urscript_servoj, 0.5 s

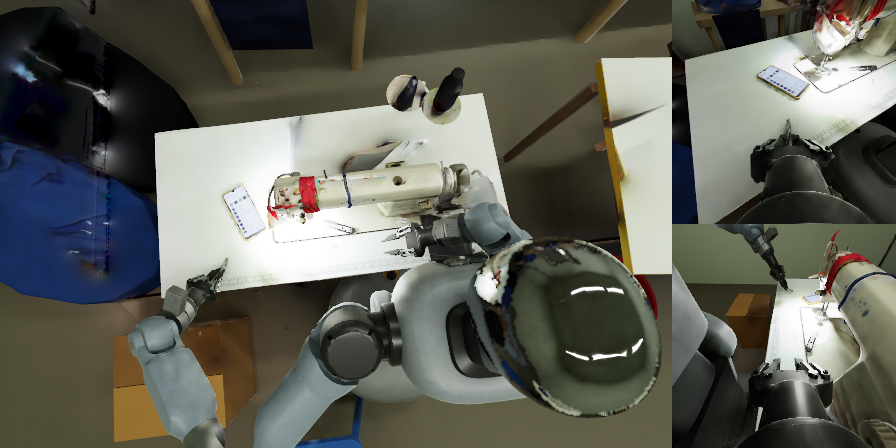R joints -70 65 0 132 -28 -40 -72, 191 75 80, -2 72 -70, 100 3 0, 29. L joints 130 -45 -81 -91 -29 3 57, 187 558 14, 53 -31 -79, -50 -87 1, 11. Camera 75 217 1136, 18 -1 -98, -12 -99 -1
servoj([-1.2130, 1.1288, -0.0068, 2.3109, -0.4822, -0.6952, -1.2651]) # right
rq_move(183) # right
servoj([2.2624, -0.7821, -1.4191, -1.5803, -0.5084, 0.0443, 0.9988]) # left
rq_move(228) # left

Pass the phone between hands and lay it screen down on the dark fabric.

rq_move(180) # right
servoj([2.2522, -0.7771, -1.4087, -1.5667, -0.5045, 0.0325, 0.9920]) # left
rq_move(189) # left
